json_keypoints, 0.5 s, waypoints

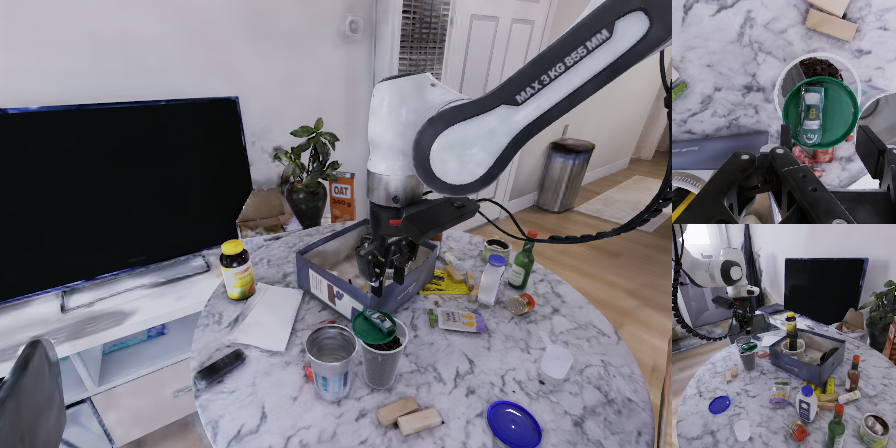R 565 209 228, -2 1 -100, 11 99 1, 52. Camera 291 609 589, 64 -63 -45, -70 -71 -1
{"arm": {"points": [567.7, 208.2, 347.7, 561.2, 173.4, 227.5, 569.1, 245.0, 228.0]}}

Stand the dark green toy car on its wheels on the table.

{"arm": {"points": [577.5, 213.5, 325.7, 573.6, 177.7, 205.7, 582.0, 249.3, 205.8]}}
